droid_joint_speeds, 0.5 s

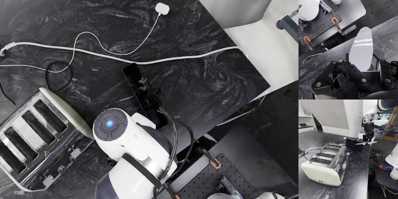R joints 7 -21 7 -144 9 110 40, 345 115 199, -23 6 -97, 52 85 -7, 57. Camera 325 83 1029, 17 -15 -97, -65 -76 0

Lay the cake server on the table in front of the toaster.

[0.01, 0.15, 0.40, -0.14, -0.14, 0.56, 0.71, 0.81]
